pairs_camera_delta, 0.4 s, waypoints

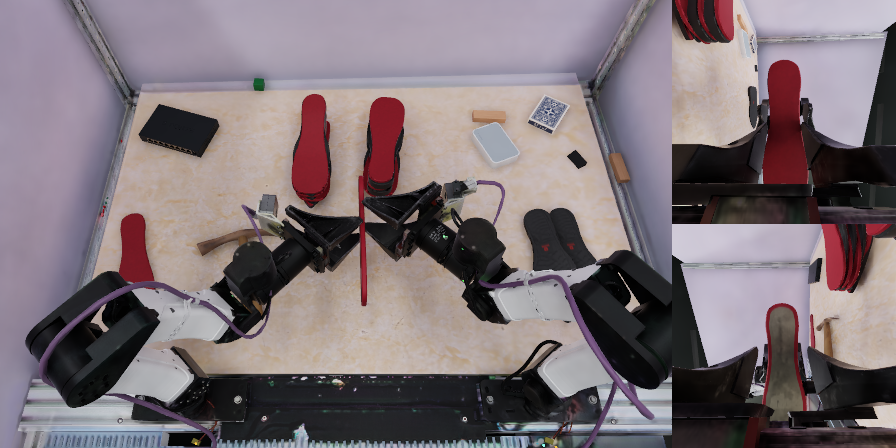R 63 -18 874, -72 -59 37, 3 49 87, 80. L 27 9 862, 71 -63 32, -2 -48 -88, 55. Camera 956, -3 -49 -87

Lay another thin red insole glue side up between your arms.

R: position x=-4 y=-4 z=+1 rotation rx=+0.9 ry=+0.3 rz=+0.9 | L: position x=+0 y=+0 z=+0 grip=-25
